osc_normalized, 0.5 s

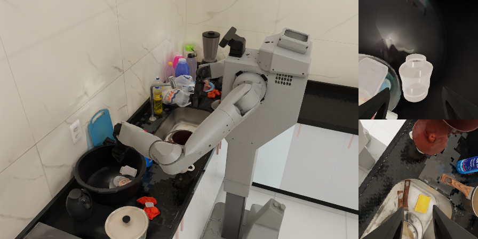R 325 -62 485, -1 51 -86, 81 51 29, 34. L 615 344 323, 16 -6 -99, 7 -99 8, 59. Camera -195 1475 1504, 31 -76 -56, -93 -38 0

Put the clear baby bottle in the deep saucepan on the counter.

[0.000, 0.000, 0.000, 0.000, 0.000, 0.000, 0.25, 0.003, -0.001, -0.023, 0.003, 0.006, -0.006, -0.33]
